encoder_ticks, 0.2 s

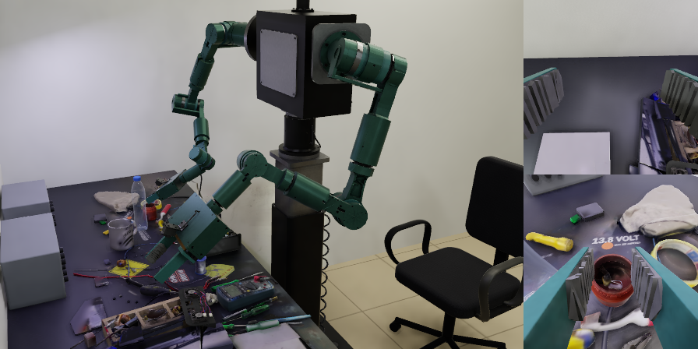R joints -89 58 26 -85 -34 86 128, 361 -520 92, 66 -50 -56, -60 -80 0, 30. L joints 72 83 -88 -103 6 73 -16, 566 452 342, 76 -1 -65, -2 -100 -1, 80. Torso joints 161. Base. Camera 774 1423 900, -39 -85 -34, -91 42 0
1038,2710,2345,1079,1662,3025,3501,30,2870,2998,1046,877,2116,2874,1864,80,161,0,0,2048

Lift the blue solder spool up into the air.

1043,2695,2337,1018,1684,3056,3455,30,2870,2998,1046,877,2116,2874,1864,80,161,0,0,2048
